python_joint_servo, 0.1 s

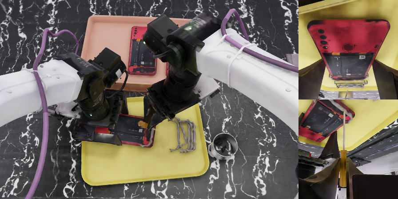R joints 40 108 91 -71 -15 96, 228 -12 120, -15 20 -97, -82 -57 1, 10. L joints -35 106 66 -49 6 -117, 253 70 17, -4 -9 -100, 99 -14 -2, 81. Camera -6 -7 710, 44 0 -90, 1 -100 0
right.servo_j([0.698, 1.889, 1.583, -1.245, -0.259, 1.673])
right.gripper.move(0.010)
left.servo_j([-0.613, 1.851, 1.155, -0.853, 0.096, -2.049])
left.gripper.move(0.081)

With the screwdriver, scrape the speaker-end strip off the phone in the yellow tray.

right.servo_j([0.698, 1.918, 1.605, -1.235, -0.265, 1.685])
right.gripper.move(0.000)
left.servo_j([-0.622, 1.853, 1.142, -0.832, 0.079, -2.055])
left.gripper.move(0.062)
